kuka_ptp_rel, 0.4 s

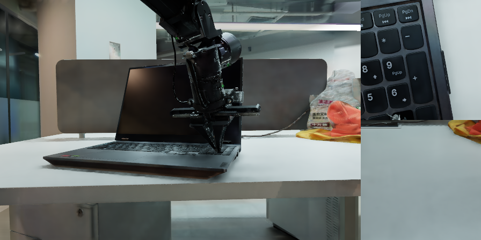R joints 3 1 1 -10 6 3, 241 -303 119, 98 -3 -21, -4 -100 -3, 88. L joints -44 138 119 -46 -7 -13, 421 -73 32, 36 -20 -91, -47 -88 1, 0. Camera -36 -10 97, 100 2 -2, 2 -100 -1

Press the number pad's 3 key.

L: PTP_REL {A1 -0.24, A2 -2.06, A3 4.05, A4 -6.17, A5 -0.12, A6 0.09}
L: GRIP(40.0)
